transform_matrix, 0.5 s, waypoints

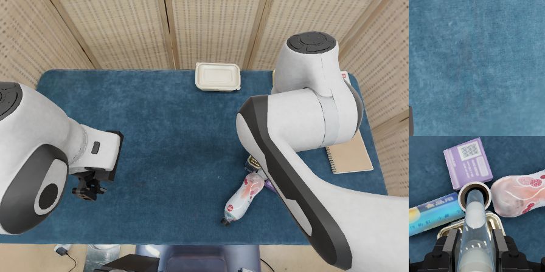R 470 -165 273, -15 -16 -98, -71 70 -1, 20. L 330 259 307, -2 -2 -100, -100 -5 2, 85. Camera 244 16 866, 35 3 -94, 14 -99 1
right matrix: -0.684 -0.714 -0.149 0.470 -0.695 0.700 -0.164 -0.165 0.221 -0.009 -0.975 0.273; gripper: 0.020
left matrix: 0.052 -0.998 -0.020 0.330 -0.998 -0.052 -0.024 0.259 0.023 0.021 -1.000 0.307; gripper: 0.085

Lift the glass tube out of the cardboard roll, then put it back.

right matrix: -0.687 -0.713 -0.141 0.467 -0.697 0.701 -0.153 -0.170 0.208 -0.007 -0.978 0.210; gripper: 0.000
